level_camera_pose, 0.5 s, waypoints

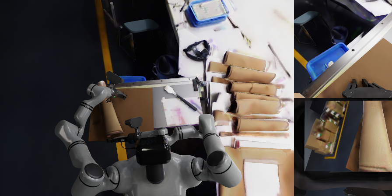R -217 1080 180, -83 56 4, 54 78 33, 25. L -167 1120 466, 25 91 32, 79 0 -62, 19. Camera 1139, -2 93 37, 100 2 0
R446770295417556504554578533025 L458780367525591532579500438019

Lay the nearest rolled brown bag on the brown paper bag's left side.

R462765304419558501555577530000 L458780367525591532579500438020
